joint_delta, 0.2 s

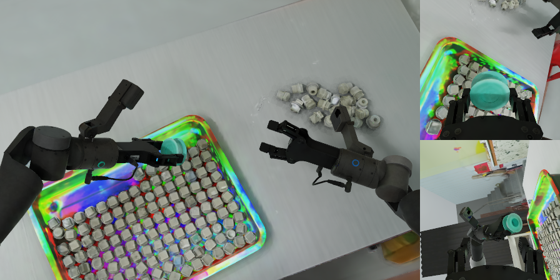R joints 14 43 -34 -73 132 53 19, 458 -147 184, 48 87 3, -21 15 -97, 71. L joints -66 47 87 -81 -84 37 -27, 469 57 159, 12 -74 -66, -70 -53 48, 56. Camera 108 33 1162, 35 -6 -94, -17 -99 0

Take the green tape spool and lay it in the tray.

R496510499500497505513501 L485523491462447580606459
